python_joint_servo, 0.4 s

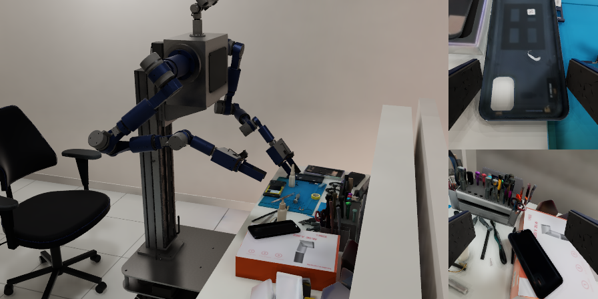R joints -139 68 120 -146 34 34 -15, 443 -397 236, 93 1 -37, 13 -94 30, 86. L joints -77 -86 147 -98 43 64 -64, 469 170 18, 65 -8 -76, -5 -100 6, 78. Torso joints 646. Base. Camera 799 -1848 876, -30 89 -34, 95 32 0
right.servo_j([-2.420, 1.188, 2.099, -2.540, 0.588, 0.589, -0.266])
right.gripper.move(0.086)
left.servo_j([-1.351, -1.508, 2.568, -1.716, 0.744, 1.119, -1.120])
left.gripper.move(0.078)
torso.move(0.646)
base.move(0.000, 0.000, 0.000)

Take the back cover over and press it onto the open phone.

left.servo_j([-1.351, -1.509, 2.579, -1.773, 0.730, 1.172, -1.089])
left.gripper.move(0.071)
